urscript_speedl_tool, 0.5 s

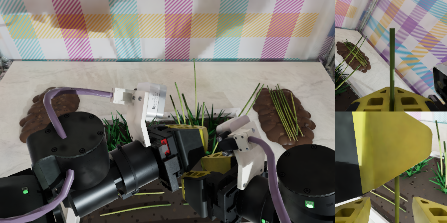R 45 359 212, -68 38 63, 73 23 64, 39. L 47 310 244, 84 7 54, 48 -58 -66, 2. Camera 585, 0 73 68, 100 0 0

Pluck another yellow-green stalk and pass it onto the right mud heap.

speedl(in_tool([-0.001, 0.000, 0.000, -0.01, -0.02, -0.01]), a=5) # right
rq_move(144) # right
speedl(in_tool([0.000, 0.000, 0.000, 0.00, 0.00, 0.00]), a=5) # left
rq_move(255) # left
